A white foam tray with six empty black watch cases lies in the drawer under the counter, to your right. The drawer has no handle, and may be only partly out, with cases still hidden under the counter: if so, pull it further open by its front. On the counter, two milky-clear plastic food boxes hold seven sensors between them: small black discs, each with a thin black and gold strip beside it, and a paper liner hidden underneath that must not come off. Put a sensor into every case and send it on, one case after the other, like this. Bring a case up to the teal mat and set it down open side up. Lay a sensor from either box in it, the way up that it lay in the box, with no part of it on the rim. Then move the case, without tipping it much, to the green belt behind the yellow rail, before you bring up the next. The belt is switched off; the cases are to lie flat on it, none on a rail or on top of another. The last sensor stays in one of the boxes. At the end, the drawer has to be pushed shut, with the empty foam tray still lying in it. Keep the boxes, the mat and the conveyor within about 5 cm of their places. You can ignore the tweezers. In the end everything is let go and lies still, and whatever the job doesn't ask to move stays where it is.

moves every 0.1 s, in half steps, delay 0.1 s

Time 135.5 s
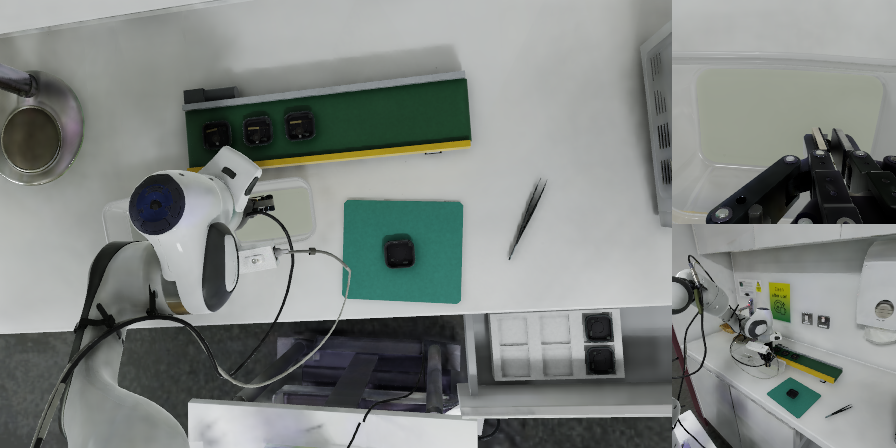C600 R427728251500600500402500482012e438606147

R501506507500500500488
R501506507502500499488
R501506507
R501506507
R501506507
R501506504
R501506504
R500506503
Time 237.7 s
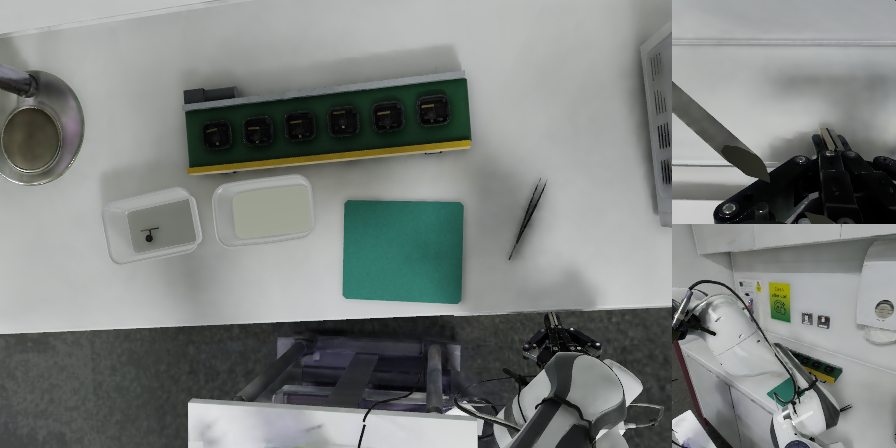C600 R555749206498585552400502493001e480611146

R498518547
R497518545
R498518540
R498518534
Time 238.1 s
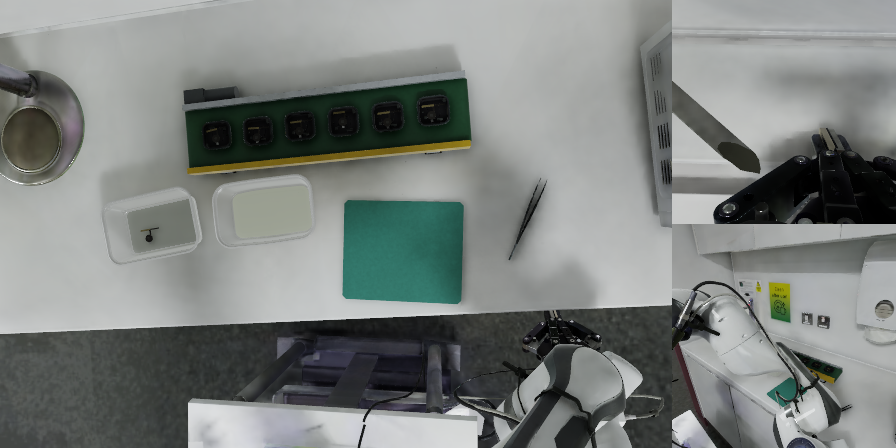C600 R555749209498585553400502492001e481612147

R498518530
R498518527499502506500
R497518525499502506500
R497516525
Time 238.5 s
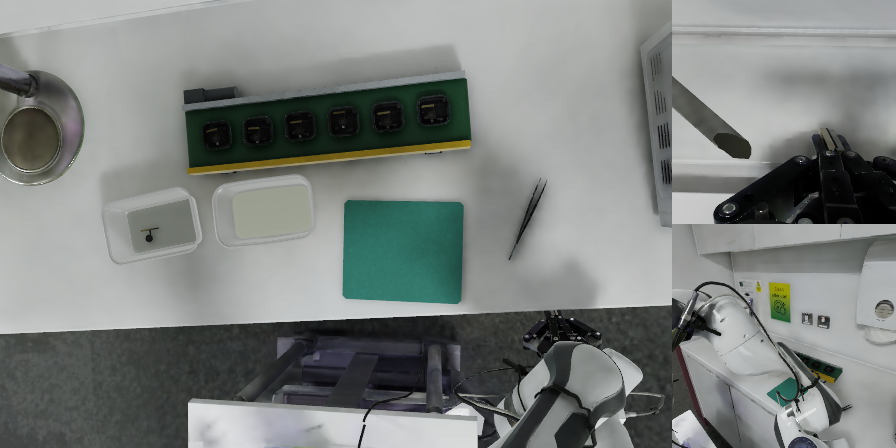C600 R556749209498585552400502492001e481612148

R497514525
R497512525
R497510525
R494508525
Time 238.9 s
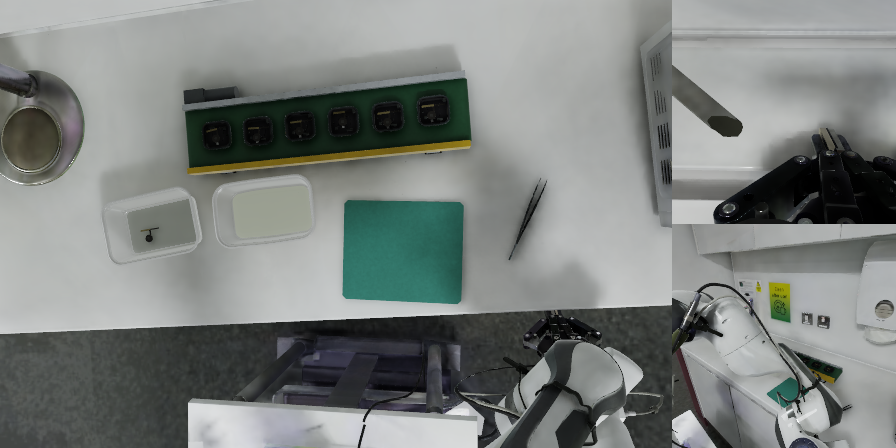C600 R556750209497585552400501493001e481613148

R494506525
R494504525
R494502525
R494502525
R495496509
R497492492498498501500
R497476460491498502500
R498460428487498503500
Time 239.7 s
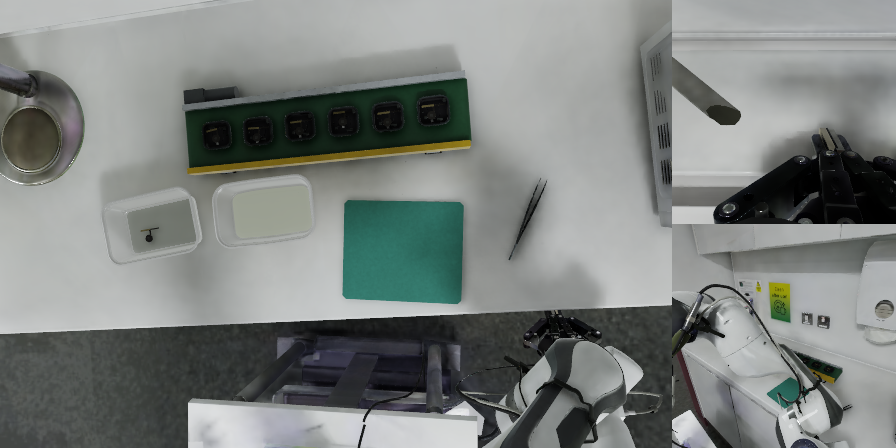C600 R556751209497586551400501493001e481612148

R488422403477500500540
R474390384472500499540
R455372393470500500540
R440366410472502499540
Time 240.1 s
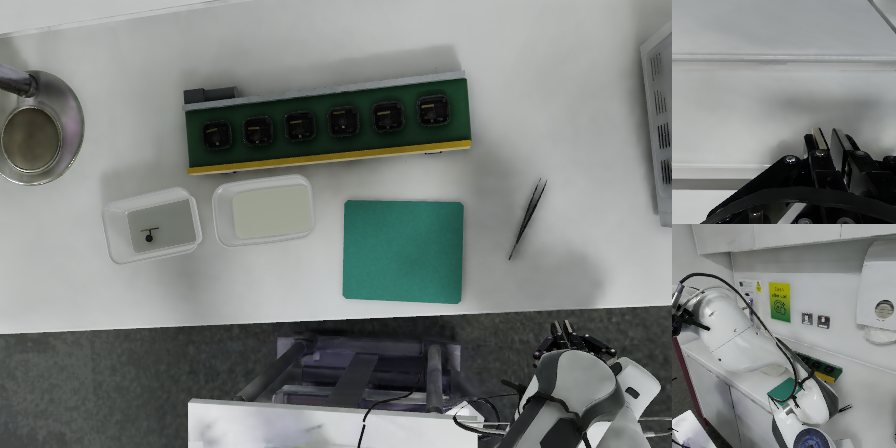C600 R559740199497592538400500492021e476607141

R435384426477502500540
R435406436481502502540
R443438443487502503540
R454462447491500505540
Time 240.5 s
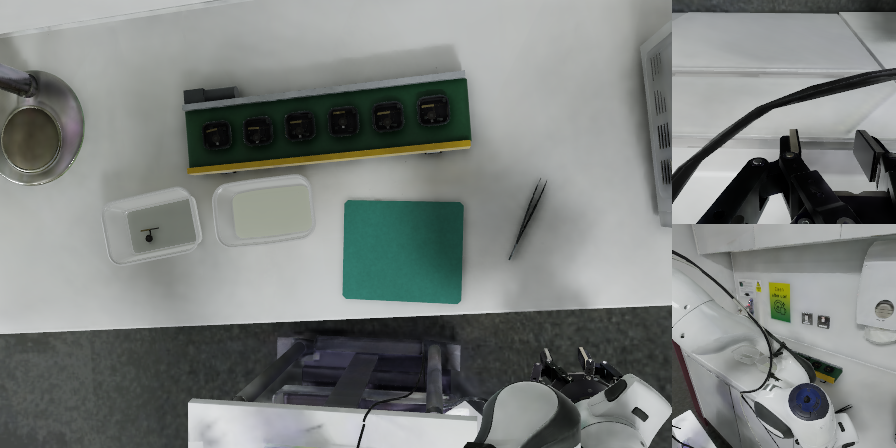C600 R554723193500596528400502493056e468600127

R463484455494500505532
R469496460495500504523
R473504465495500504514
R476506468495498504505
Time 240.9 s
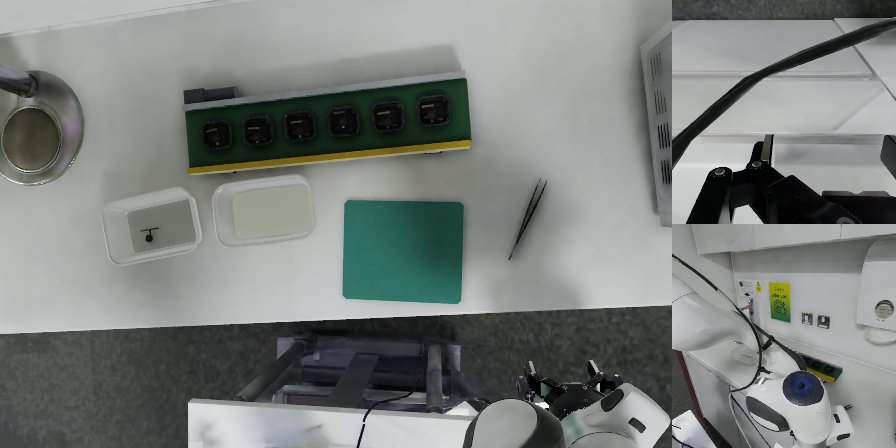C600 R552721192500596527400502493088e466599122

R477504470
R478504472
R480500475
R485498484
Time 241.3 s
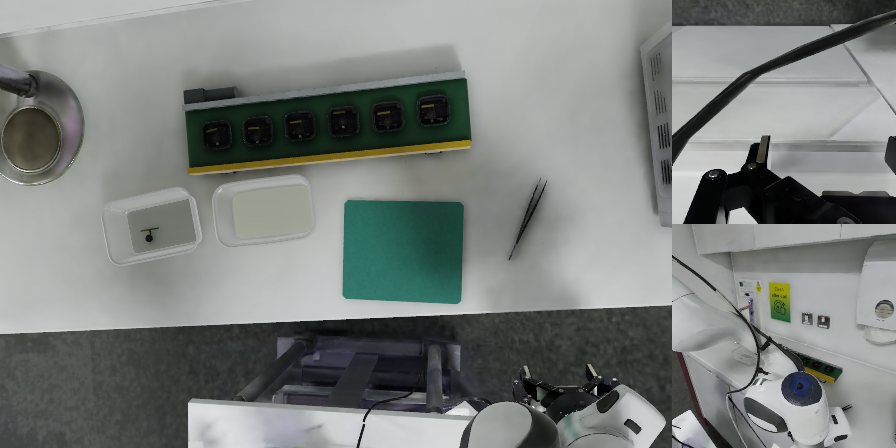C600 R551722189499597525400500493087e465598121

R491496492
R496498498
hold
hold
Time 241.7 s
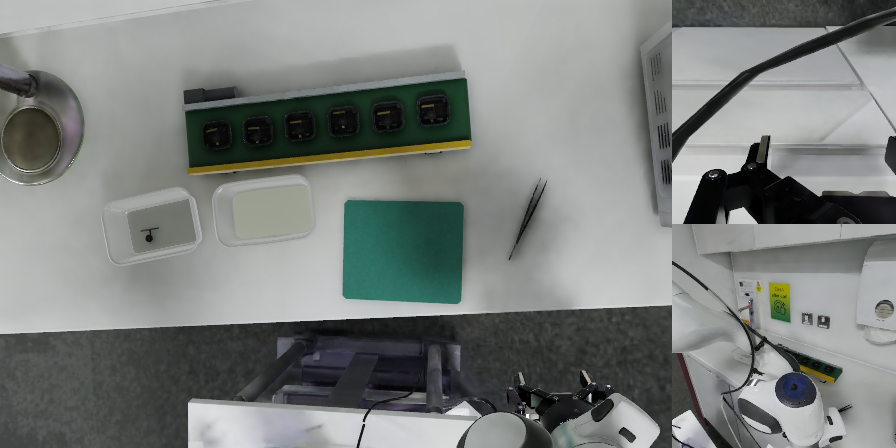C600 R549721188498597526400500492087e464598119

R504502502
R506502501
R506502501
R506502501
R506502501
R506502501
R506502501
R506502501
R506502501
R506502501
R506502501
R504502502
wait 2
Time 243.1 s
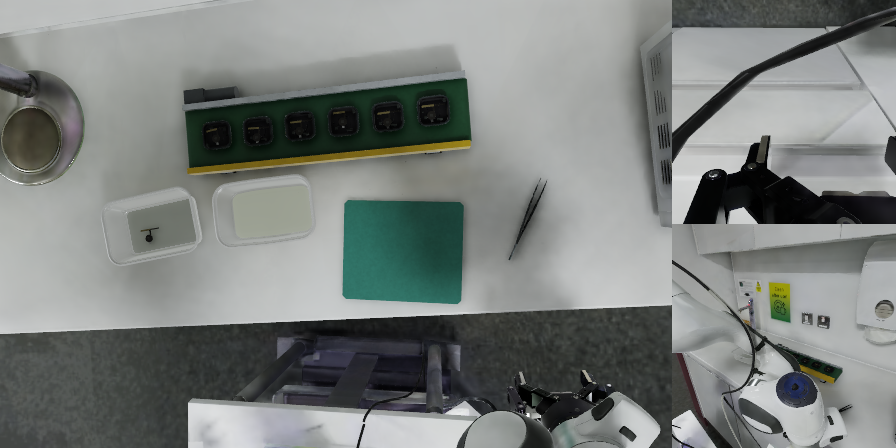C600 R549721188498597525400500492087e464598119

hold
hold
hold
hold
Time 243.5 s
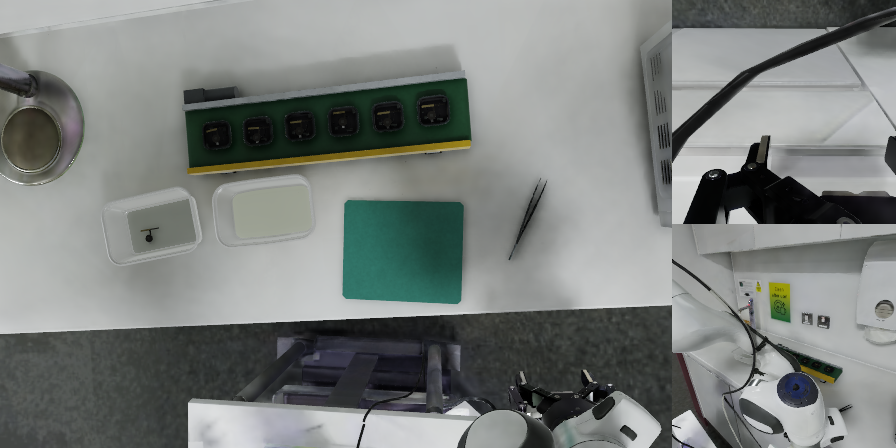C600 R550721188498597525400500492087e465598119

hold
hold
hold
hold
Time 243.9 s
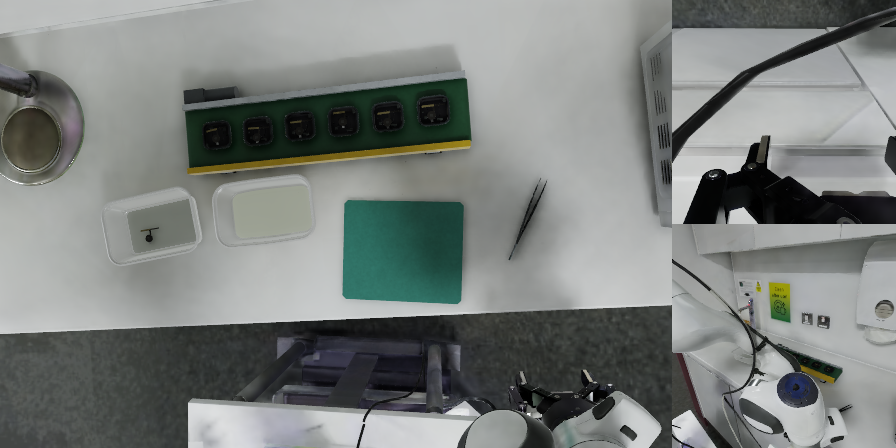C600 R550721188498597525400500492087e465598119

hold
hold
hold
hold
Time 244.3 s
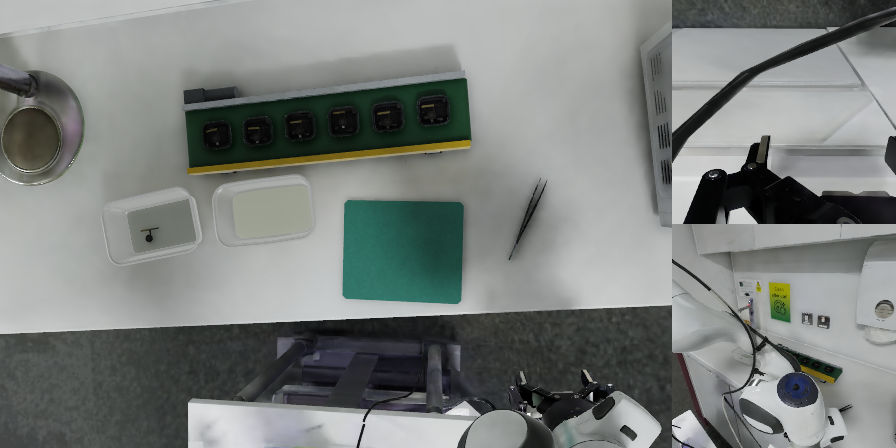C600 R550721188498597525400500492087e465598119

hold
hold
hold
hold
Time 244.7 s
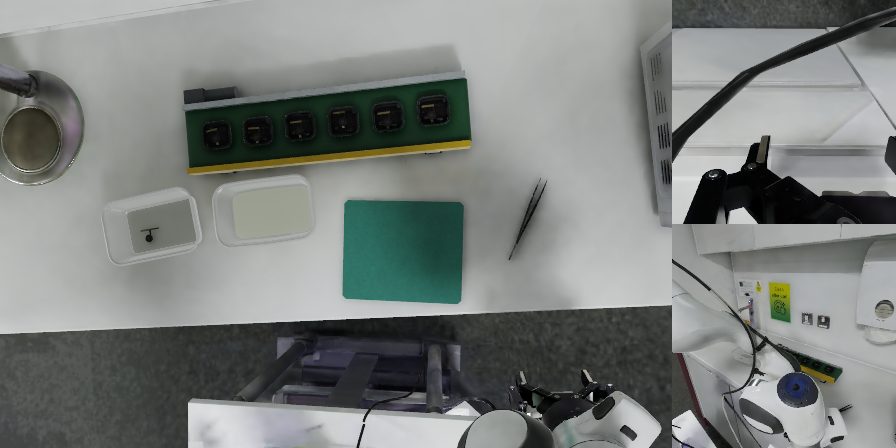C600 R550721188498597525400500492087e465598119

done
